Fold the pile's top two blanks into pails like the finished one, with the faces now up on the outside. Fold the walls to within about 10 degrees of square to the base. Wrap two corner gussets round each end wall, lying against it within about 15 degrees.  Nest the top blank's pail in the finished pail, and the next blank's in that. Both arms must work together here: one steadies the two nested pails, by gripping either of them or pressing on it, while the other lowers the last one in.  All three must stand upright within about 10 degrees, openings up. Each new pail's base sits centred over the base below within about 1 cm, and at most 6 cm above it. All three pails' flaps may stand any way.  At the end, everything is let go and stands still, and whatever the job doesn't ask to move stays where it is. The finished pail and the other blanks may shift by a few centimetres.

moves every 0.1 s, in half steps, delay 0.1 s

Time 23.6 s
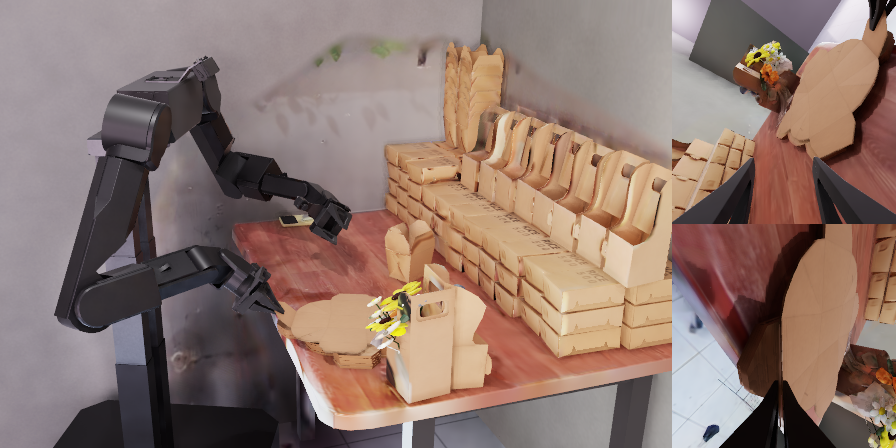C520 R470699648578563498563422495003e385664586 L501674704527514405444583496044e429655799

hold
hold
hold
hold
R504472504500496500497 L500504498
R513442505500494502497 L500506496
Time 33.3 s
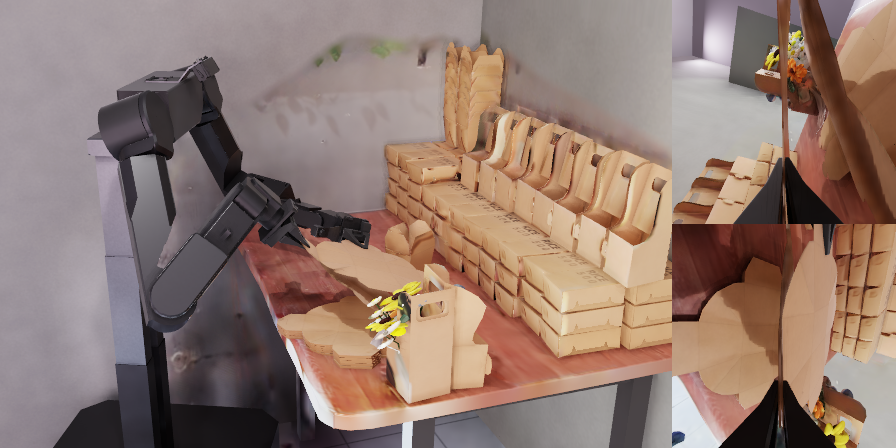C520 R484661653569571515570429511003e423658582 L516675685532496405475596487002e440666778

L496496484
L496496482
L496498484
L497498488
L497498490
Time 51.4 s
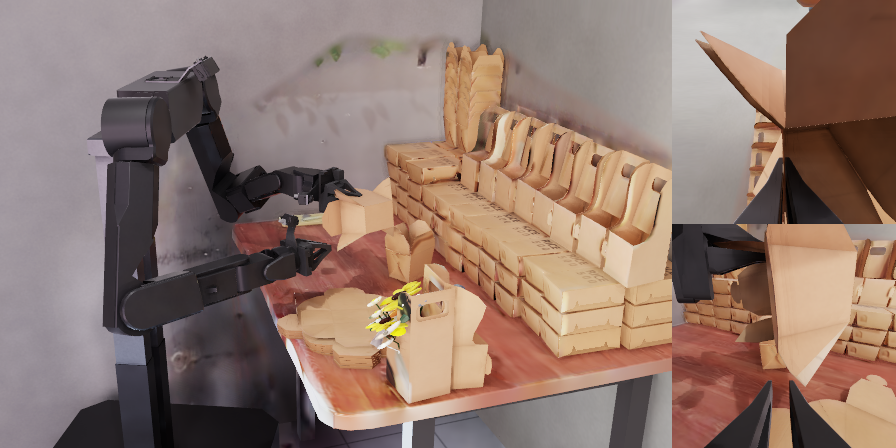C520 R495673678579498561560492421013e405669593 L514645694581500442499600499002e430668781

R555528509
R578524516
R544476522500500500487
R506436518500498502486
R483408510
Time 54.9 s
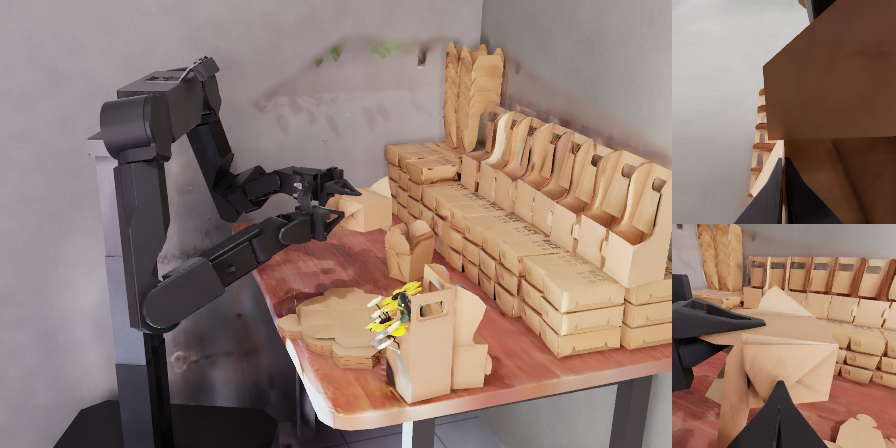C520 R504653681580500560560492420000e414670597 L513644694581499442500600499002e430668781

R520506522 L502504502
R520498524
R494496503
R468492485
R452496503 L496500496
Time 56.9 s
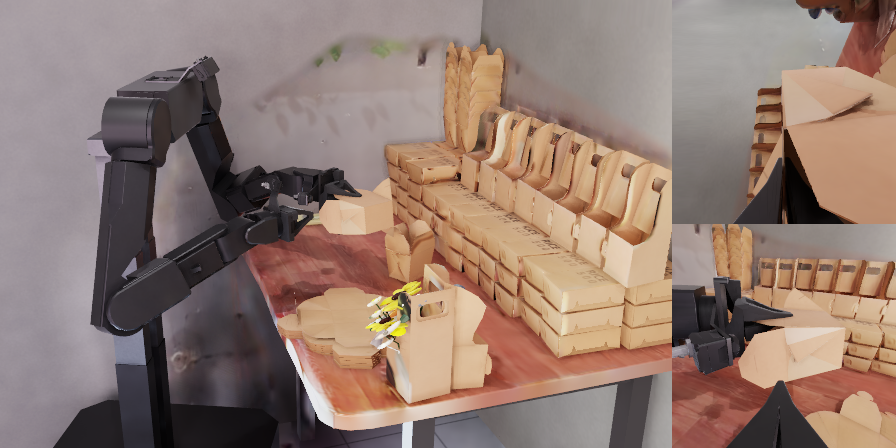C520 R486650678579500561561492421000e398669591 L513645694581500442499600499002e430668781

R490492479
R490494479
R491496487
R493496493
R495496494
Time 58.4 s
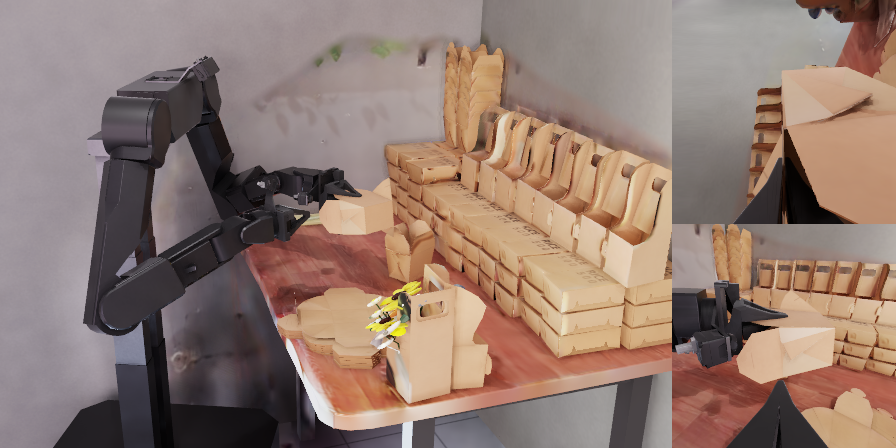C520 R483649675577500563563496423000e397665587 L513645694580501440495600495002e429669780

R552464455494482497500 L507498505449494535499
R562466454496484498500 L504504498446496540499
R549474467505472508500 L506502501430498549499
R556478458496484498500 L508508503447494537499
R563478450496486500500 L508514501448494541499
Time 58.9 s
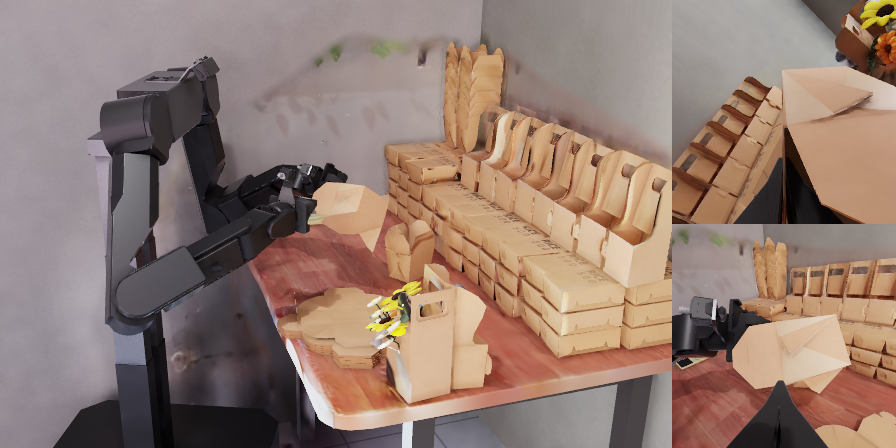C520 R490640668559500581581502441000e410653573 L513643694580499440461576447002e421676768

R552474461503472508500 L506512501431498553499
R560478460498484502500 L508510501448494539499
R566482455496486504500 L508516501448496541499
R549484465501472512500 L506514501431498553499
R559482462498484504500 L508514501448494539499
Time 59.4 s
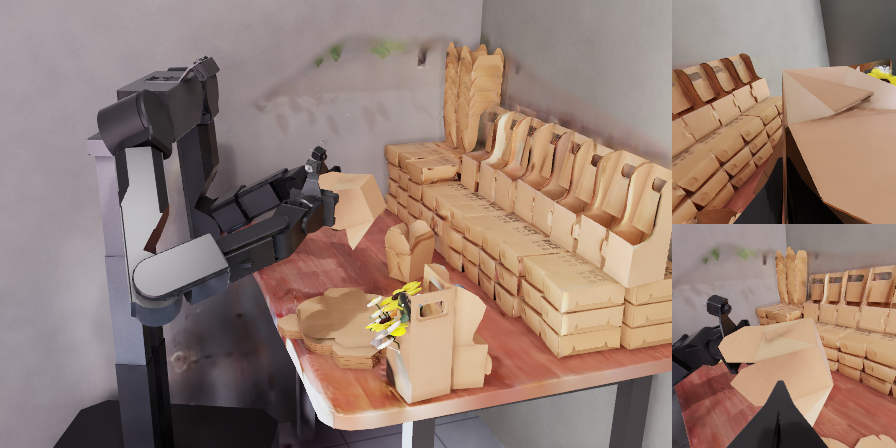C520 R497631661538498593592508462000e421642567 L513643694579499439441521422002e414680754

R558478480 L504514498442496544499
R532478515 L504516502421498560499e474504440
R523456534 L506512497414494565499e475502428
R524440540 L499516490418500564499
R515446547502494498500 L497506486419500556499
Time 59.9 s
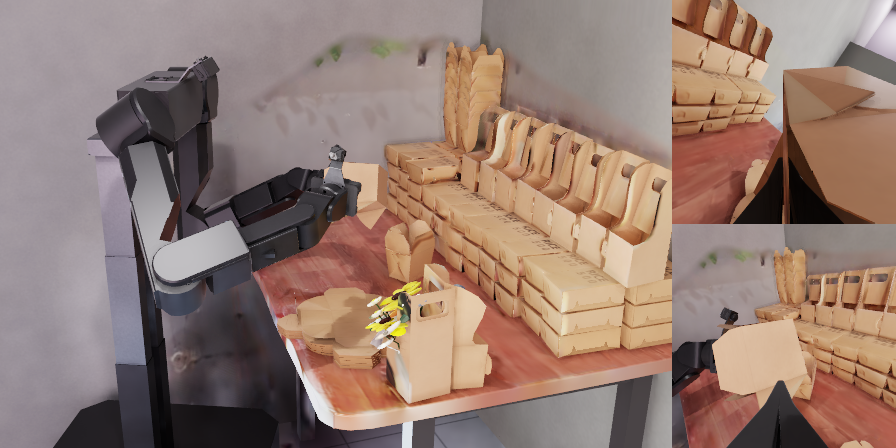C520 R508624657537501593592510463000e431636566 L514644696581500441451443434002e409682739

R510454543502494498500 L500500496430496547499e486496435
R509462535 L500500502445496538499e495496470
R505476528 L496500498476498518499
R503480528 L495496492477500516499
R505480526 L497498492472500521499e504500498
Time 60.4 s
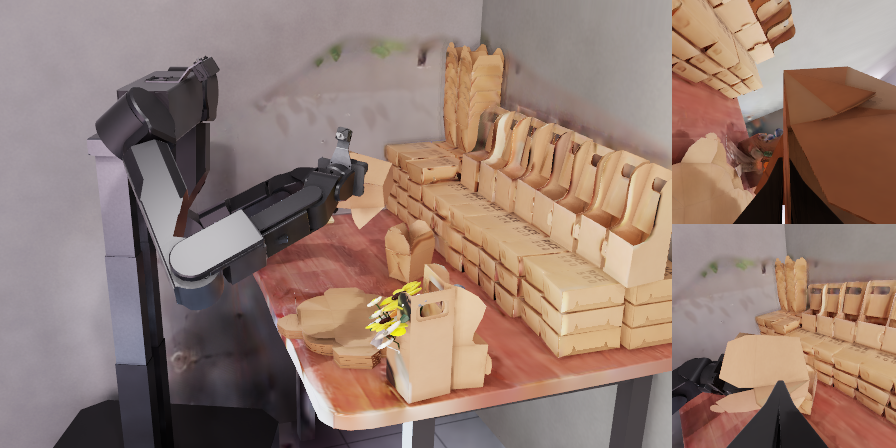C520 R511616662537501593593510463000e437635569 L515646696581500441478407470002e407681728

R505476528 L499492492468498517499e507500505
R503476526e524506520 L497494492479502512499
R503480526 L497496494479502514499
R505476526 L500494496477500514499e508500501
R506472520 L504490498475498514499e511500505
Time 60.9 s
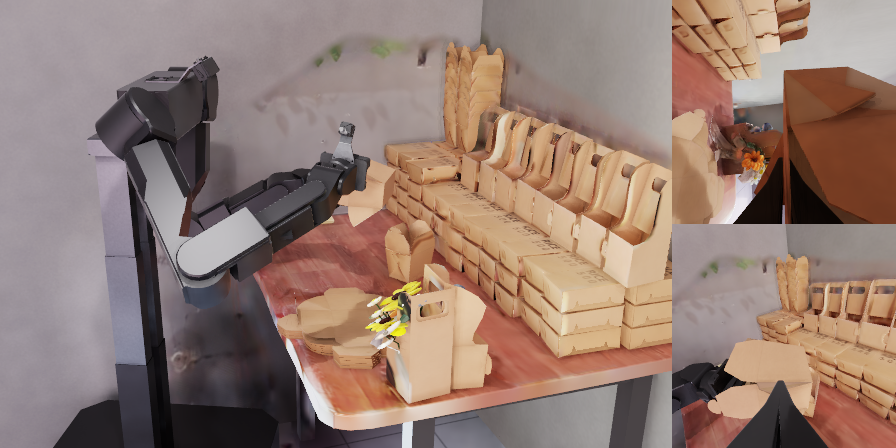C520 R511614665536502593593511464000e440635571 L514647695581500441495400493002e407681727

R504476516 L502492496491500507499
R502482516 L502488496
R501486514 L501490494e507502511
R501486514 L501492494e507502511
R501486514 L501494492
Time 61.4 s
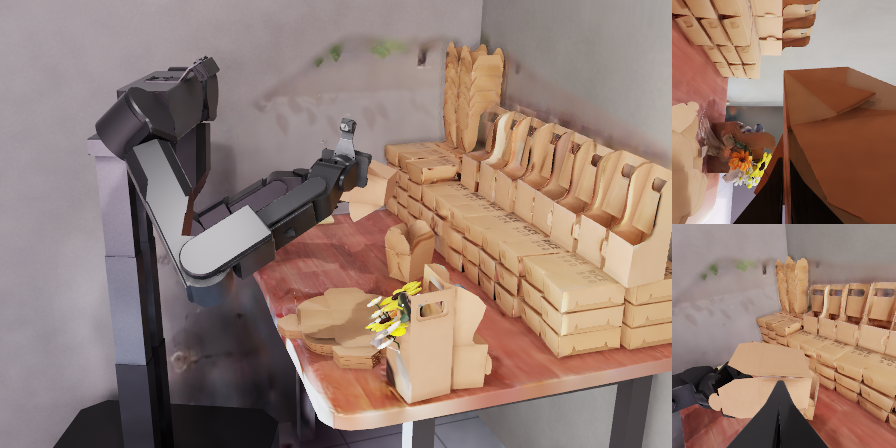C520 R512613665536501593593510464000e441635571 L514646696582500442501400500002e407681728

R501486514 L501494494
R501490510 L501496494
R500498504 L499498494
L502498496
hold
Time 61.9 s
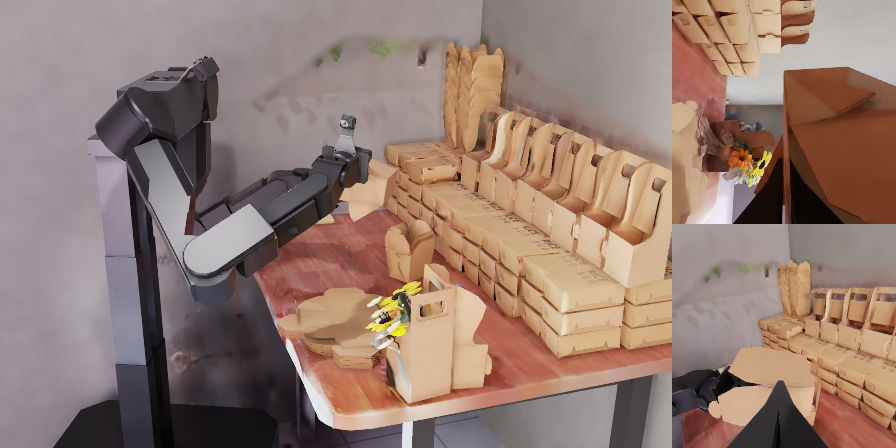C520 R512611667535500594593509465000e442635572 L514646695581500442500400500002e408682729

hold
hold
hold
R509498529
R516498559
R514496581
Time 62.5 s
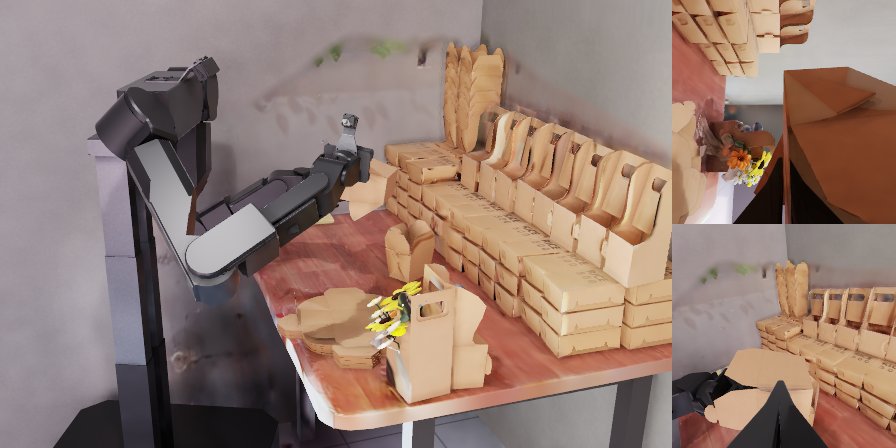C520 R514610669536500593593510464000e444635574 L514645695581500442500400500002e408681729

R508502558
R502526524
R504550504
R497570492
R489588487499502508500
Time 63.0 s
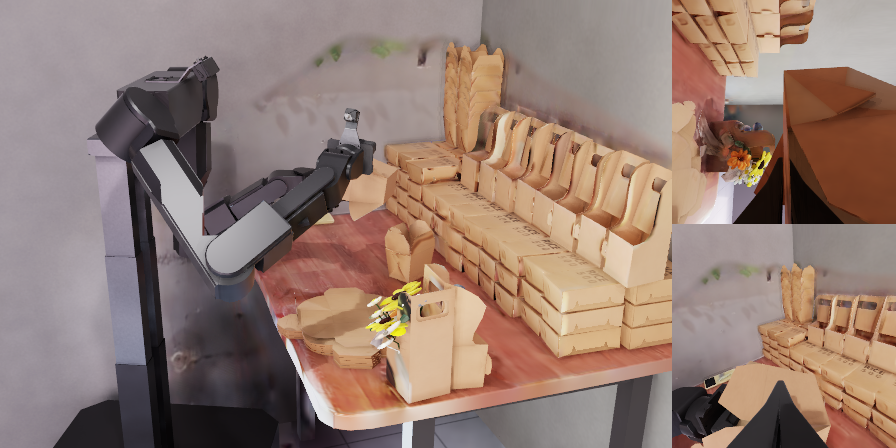C520 R514611679534498594594507466000e450638581 L514645695581500442500400500002e408681729

R488594483497502506500
R494598480495502507500
R504600478493506509500 L498496500
R508600481493506511500e466530501 L498496500
R502572496497502508500e477528510
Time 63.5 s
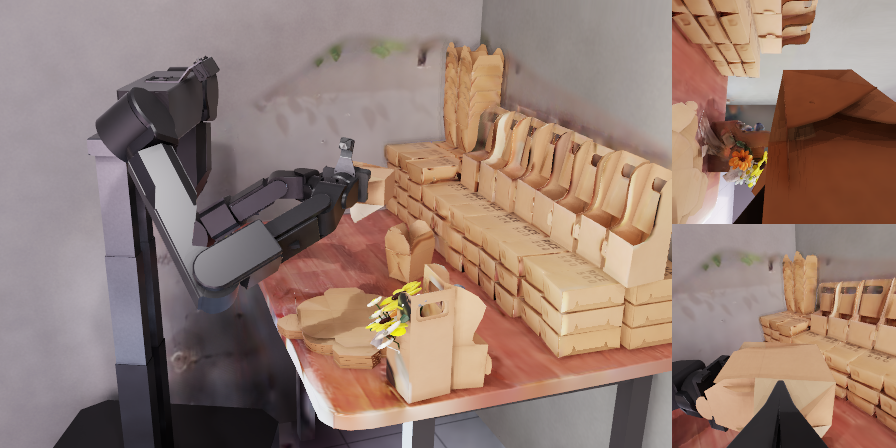C520 R512627679533498594594507467000e444645581 L514646695581500442500400500002e408681729

R509552507499504506500
R510526517
R506518523
R506520522
R506520518
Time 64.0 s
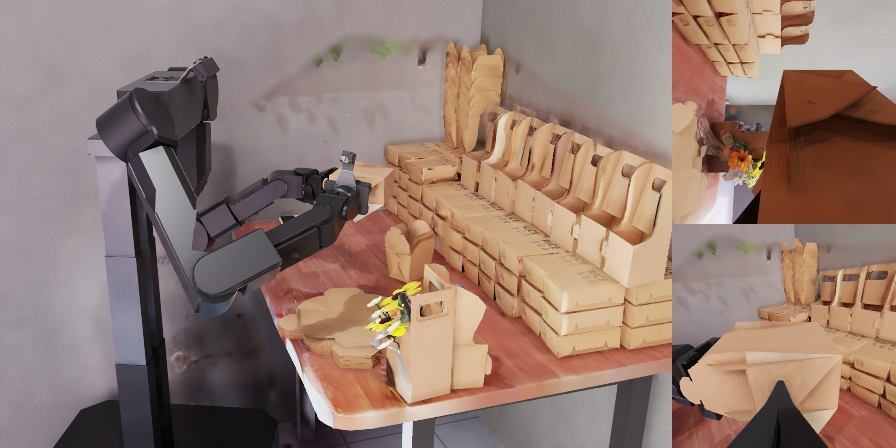C520 R513633682534499594594508466000e443648584 L514646695581500442500400500002e408681729

R496530484
R489540449
R489550425496504504500
R495576424495508507500
R497584444496506504500
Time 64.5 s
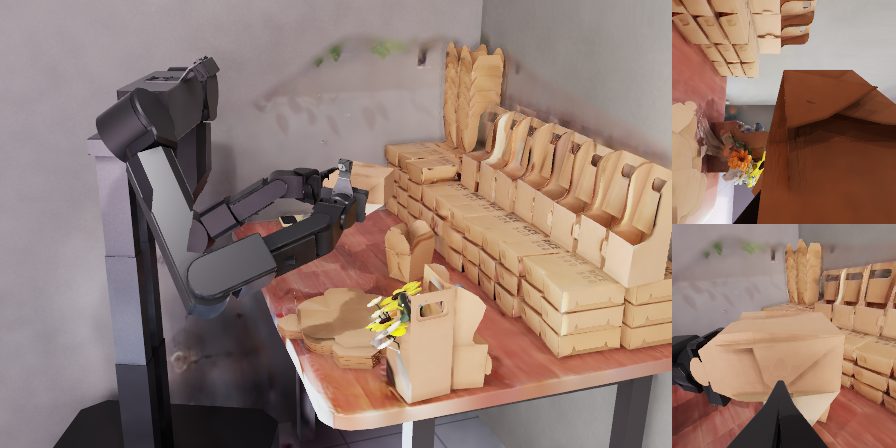C520 R510637677532498595594507468000e440649582 L514646695581500442500400500002e408681729

R492590465497504506500
R496592478497504508500
R499594488497504506500
R501572492497504506500
R503548526499502508500
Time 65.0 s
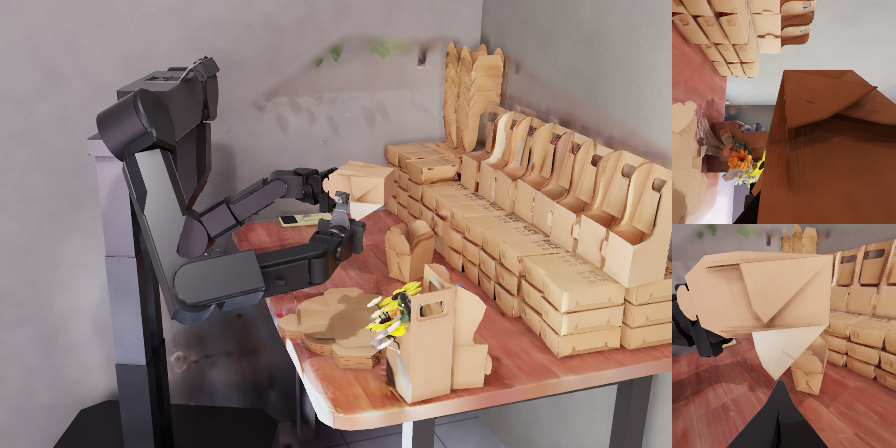C520 R510654672534499594594507466000e434652581 L514646695581500442500400500002e408681729

R504526558
R502522560e511532547
R497490526e504514518
R497452492 L500504498
R498426478 L500504498
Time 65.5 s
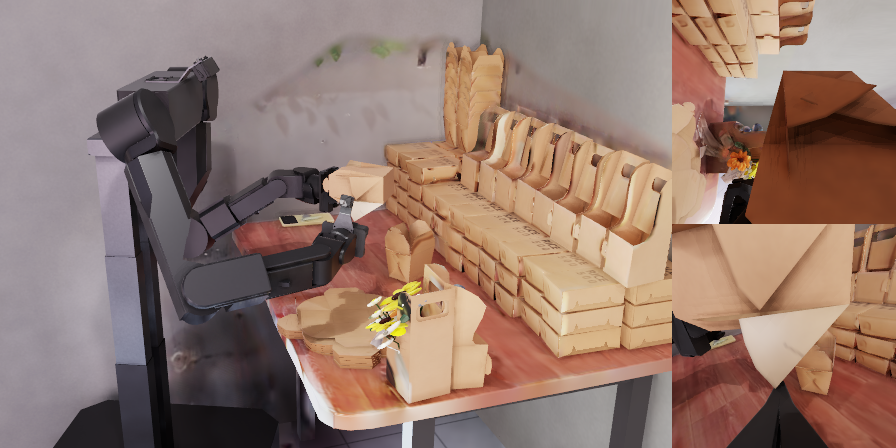C520 R511657681534502594593511466000e437656587 L514645695582499442499400500002e408681729

R498412478501500492500 L502508498
R501406486503500490500 L502512496
R501412492501500490500 L502508498
R500452502
R503468508
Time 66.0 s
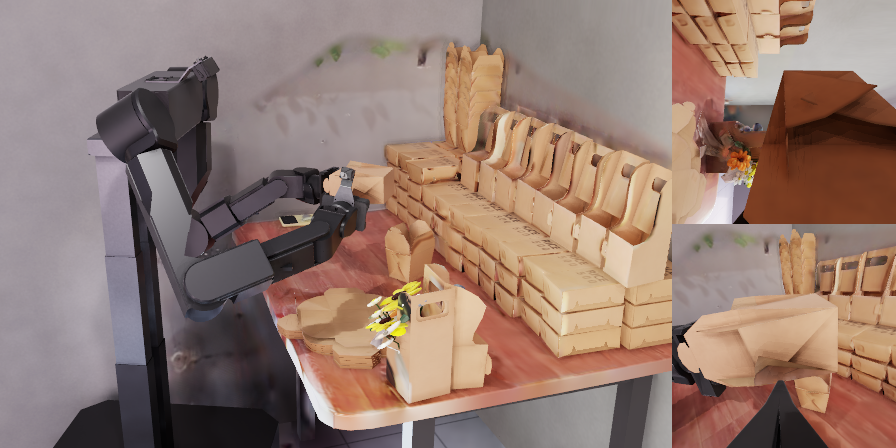C520 R511641679534500594593510466000e439652585 L514645695581500442500400500002e409681729

R507482513
R502488520
R503492526
R501494526
R495500486
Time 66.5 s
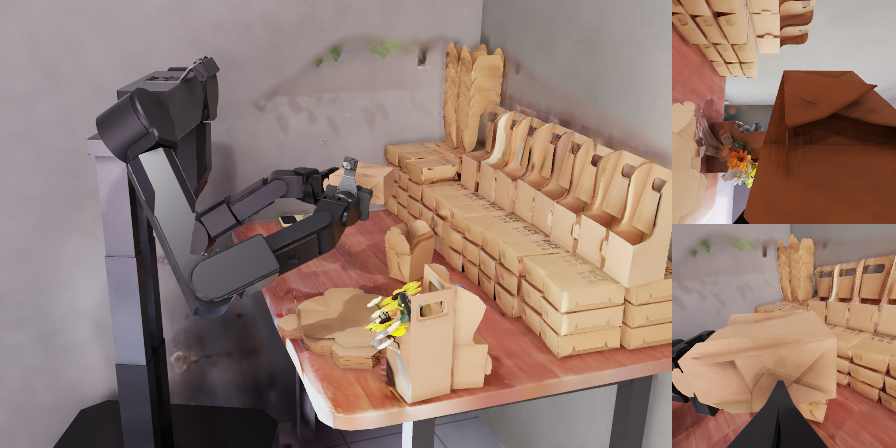C520 R514636682536500593593510465000e441651586 L514645695581500442500400500002e409681729

R485504451
R485506429
R493510430
R493512444
R486516459
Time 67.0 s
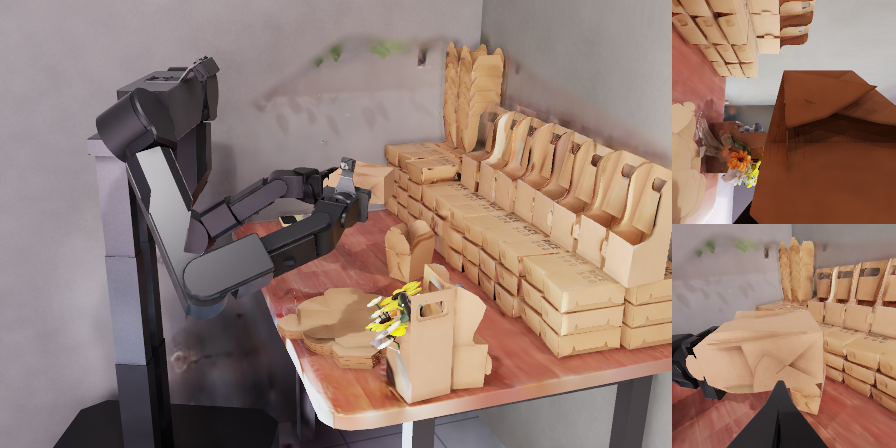C520 R512635674534500594594508466000e439648581 L514645695581500442500400500002e409681729

R488518457e468500479
R490516459
R493514467
R493516469
R495516468
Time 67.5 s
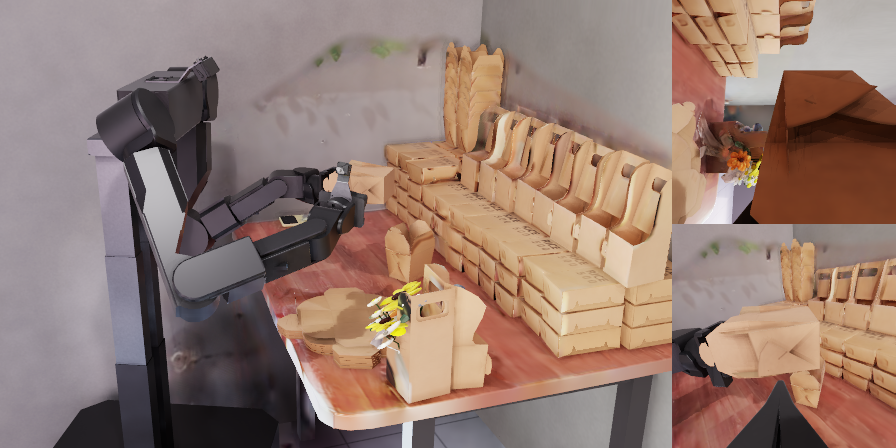C520 R510636669534499594594508467000e435648578 L514645695581500442500400500002e409681729

R495514468
R495514468
R495514472
R496514478
R496514482
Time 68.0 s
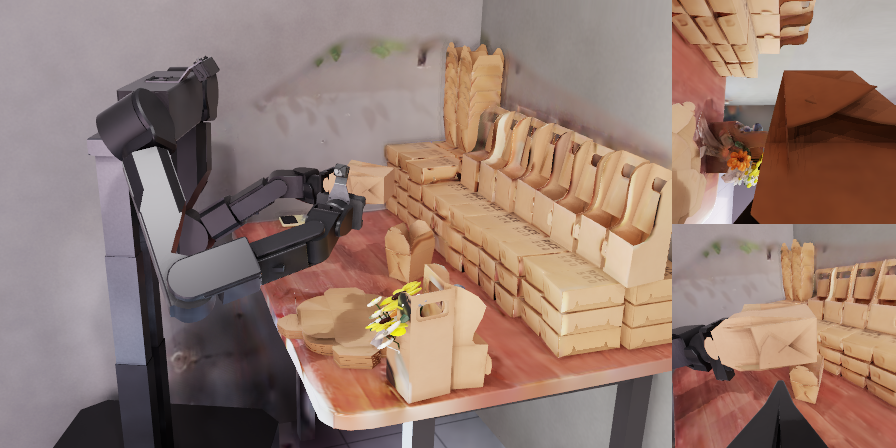C520 R509636666534499594594508467000e433647576 L514645695581500442500400500002e409681729

R496514482
R498514482
R498512484
R499510488
R499506494
R500504496
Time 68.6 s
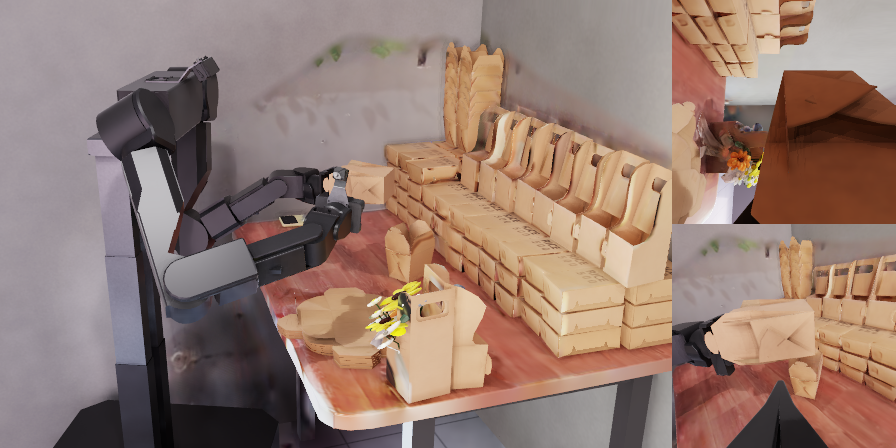C520 R508637664534500594594508466000e431647575 L514645695581500442500400500002e409681729

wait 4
R486516521
R472530543
R460534558
R453522573506494499500
R454520579506494497500
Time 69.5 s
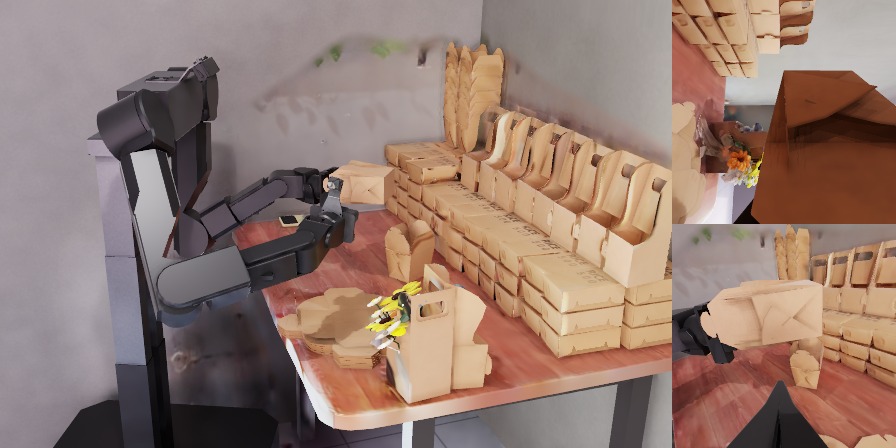C520 R505645667538503593592509462000e428651577 L514645695581500442500400500002e409681729

R453524575504492500500
R464524580504492500500
R478522585504494498500
R482518582504494500500
R493510575
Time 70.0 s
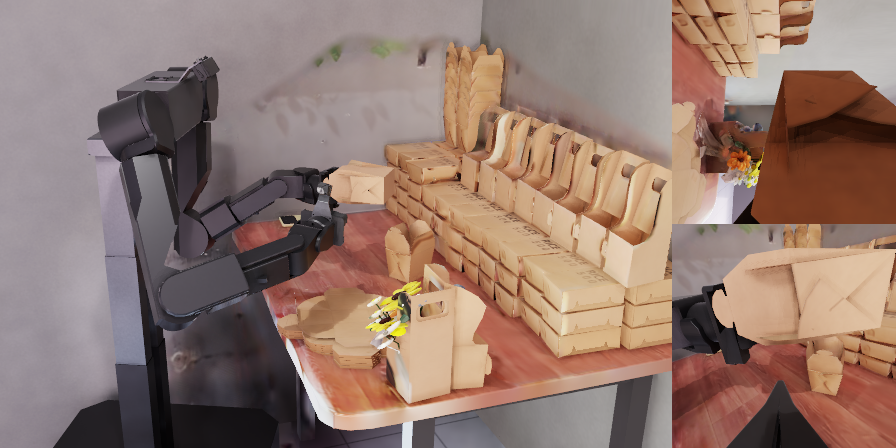C520 R500651682536501593593508464000e427659585 L514645695581500442500400500002e409681729

R504500562
R509492555
R506480540
R504470524
R497466508e509502507
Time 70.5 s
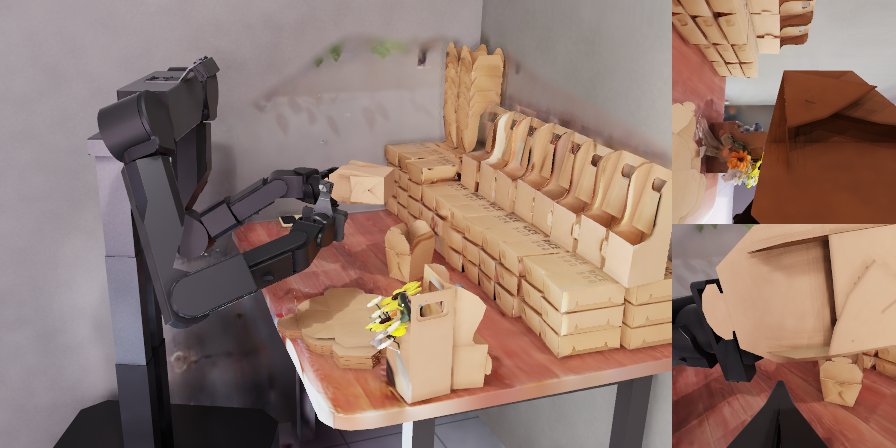C520 R500653691536502593593510464000e430663592 L514645695581500442500400500002e409681729

R490462503504496496500
R490458499506498495500
R490466497
R490474501
R494484501
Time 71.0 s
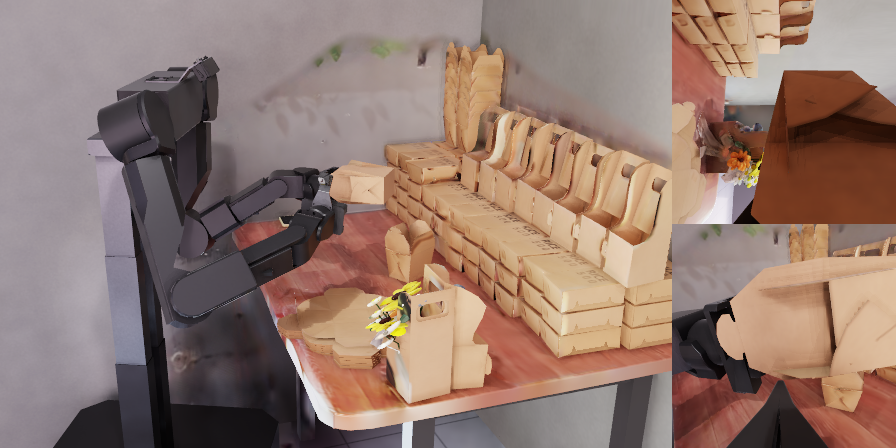C520 R499648690535501594593511465000e430662592 L514645695581500442500400500002e409681729

R496490502
R496490504
R496490504
R496490502
R498492502
R500496502
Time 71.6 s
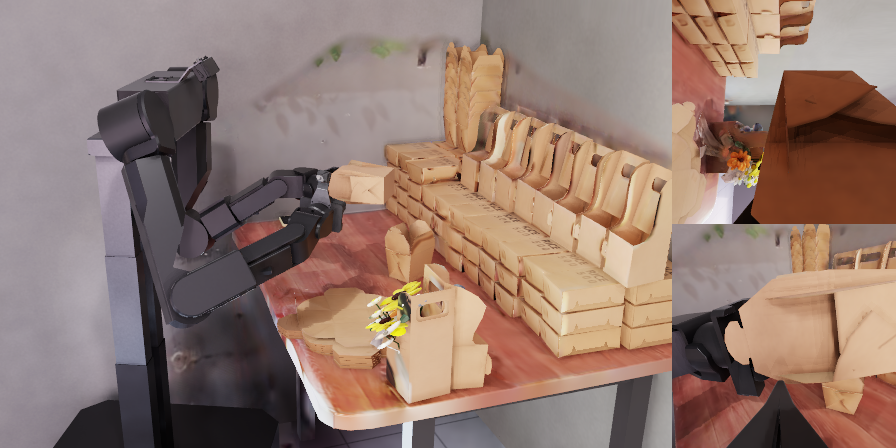C520 R499647690534500594593510466000e430662592 L514645695581500442500400500002e409681729

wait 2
R504520498
R506542495
R513544509
R516536525497502506500
R507518525
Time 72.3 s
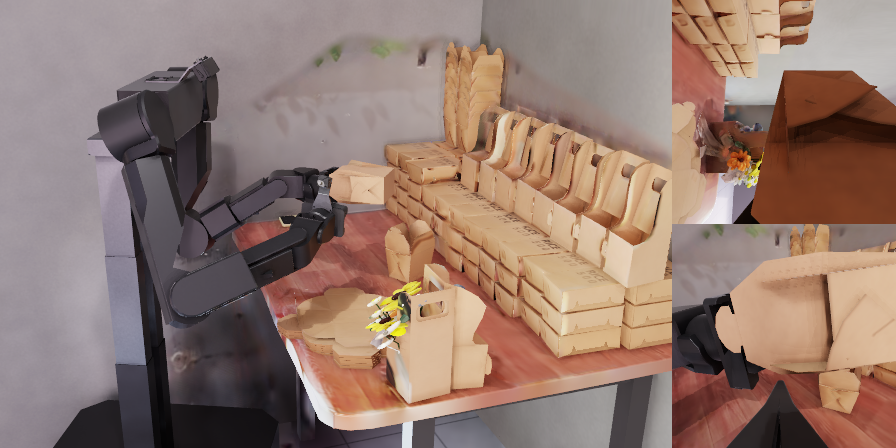C520 R500650690535500594593508465000e430663592 L514645695581500442500400500002e409681729

R503506530
R503504528
R504498522
R504490518
R501486508
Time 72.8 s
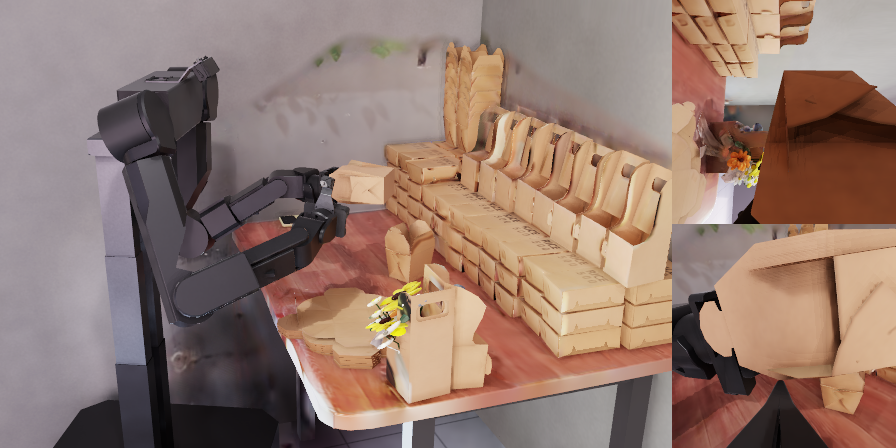C520 R501651693535501593593510465000e431664595 L514645695581500442500400500002e409681729

R496482502
R494480497
R493476493
R495484494
R501490494
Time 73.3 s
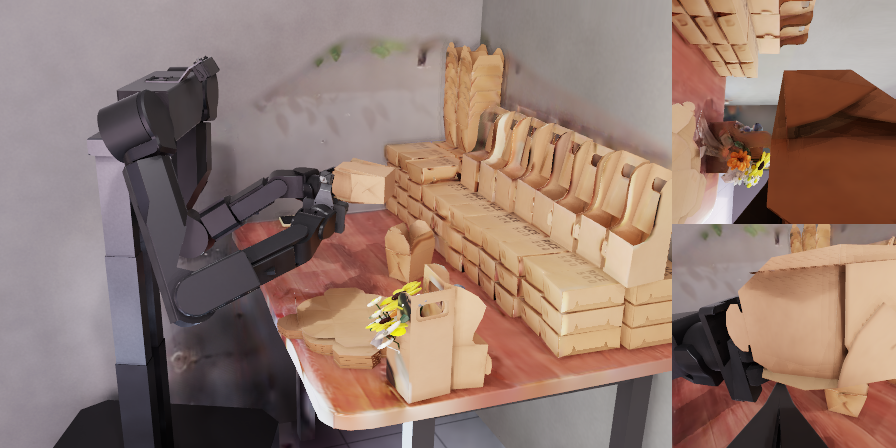C520 R500648693534500594593511466000e431663594 L514645695581500442500400500002e409681729

R504492498
R504492498
R504492498
R504492498
R504492498
R502494498
R502494498
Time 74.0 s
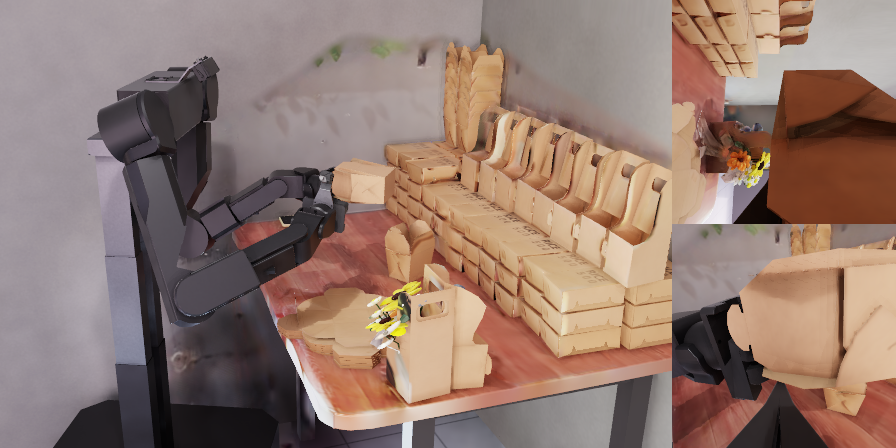C520 R500648692534501594594510466000e431663593 L514645695581499442499400500002e409681729

R502494498
R500496500
R500496500
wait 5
R491508473
R481516448
R481528426 Le506502540
R479546428497500506500 Le509504553
